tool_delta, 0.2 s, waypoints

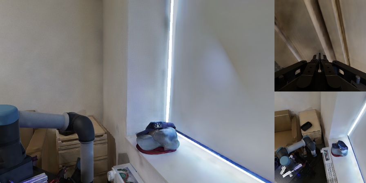R -375 804 1370, -9 53 84, 12 -84 54, 1. Camera 548, 0 13 99, 100 -2 0

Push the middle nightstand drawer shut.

R503498503500500500499
